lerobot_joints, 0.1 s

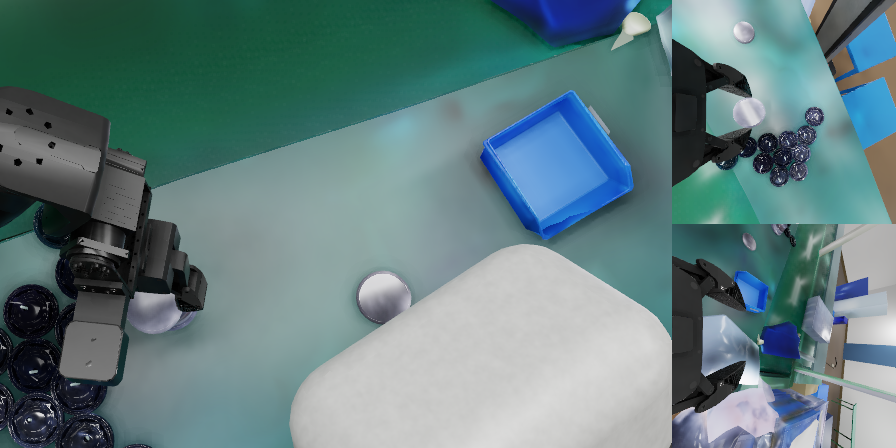R joints 33 -7 -61 -139 -1 42 78, 259 -455 216, 75 28 -60, 37 -93 1, 92. L joints -103 45 -128 -108 -23 -49 -57, 279 205 110, -21 10 -97, 42 91 1, 58. Camera 143 50 1091, 15 -5 -99, -32 -95 0
{"right_j1.pos": 32.8, "right_j2.pos": -7.1, "right_j3.pos": -60.9, "right_j4.pos": -138.8, "right_j5.pos": -0.9, "right_j6.pos": 42.0, "right_j7.pos": 78.1, "right_grip.pos": 100, "left_j1.pos": -103.3, "left_j2.pos": 45.4, "left_j3.pos": -127.6, "left_j4.pos": -108.4, "left_j5.pos": -23.4, "left_j6.pos": -49.1, "left_j7.pos": -56.8, "left_grip.pos": 63}

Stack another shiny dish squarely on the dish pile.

{"right_j1.pos": 32.8, "right_j2.pos": -7.1, "right_j3.pos": -60.9, "right_j4.pos": -138.8, "right_j5.pos": -0.9, "right_j6.pos": 42.0, "right_j7.pos": 78.1, "right_grip.pos": 100, "left_j1.pos": -102.6, "left_j2.pos": 44.8, "left_j3.pos": -127.6, "left_j4.pos": -107.4, "left_j5.pos": -24.1, "left_j6.pos": -49.1, "left_j7.pos": -56.1, "left_grip.pos": 51}
